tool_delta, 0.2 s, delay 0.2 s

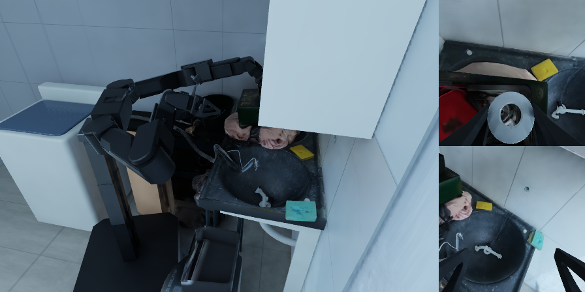R -20 452 907, 93 34 14, 25 -30 -92, 99. L 270 518 1302, 73 68 -6, -9 0 -100, 48. Camera 826, 0 56 83, 100 0 0

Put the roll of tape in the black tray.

L485487510501497499515
